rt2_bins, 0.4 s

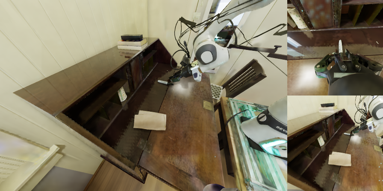R 505 -208 52, 77 1 -64, 0 -100 -3, 37. Camera 413 412 454, 35 -64 -69, -90 -44 -5

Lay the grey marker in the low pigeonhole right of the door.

0 133 129 114 128 128 129 149
